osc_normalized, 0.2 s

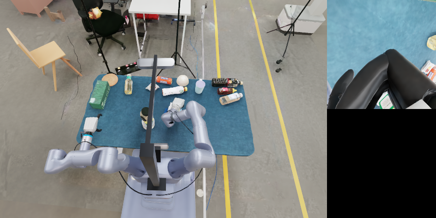R 477 -121 118, 10 33 -94, 96 -27 0, 61, tips -22 88 126, -37 139 142, -32 79 89, -45 82 71, -59 81 57. L 321 416 173, 45 -28 -85, 88 -5 48, 92, tips -1 76 137, 13 156 144, 18 81 91, 33 83 75, 50 82 65. Camera -190 -37 1274, 50 0 -87, 0 -100 0

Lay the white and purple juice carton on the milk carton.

[0.004, 0.012, -0.041, 0.000, 0.000, 0.000, 0.66, 0.000, 0.000, 0.000, 0.000, 0.000, 0.000, 0.000, 0.000, 0.000, 0.000, 0.000, 0.000, 0.000, 0.000, 0.000, 0.000, 0.000, 0.000, 0.000, 0.000, 0.000, -0.95, 0.000, 0.000, 0.000, 0.000, 0.000, 0.000, 0.000, 0.000, 0.000, 0.000, 0.000, 0.000, 0.000, 0.000, 0.000]
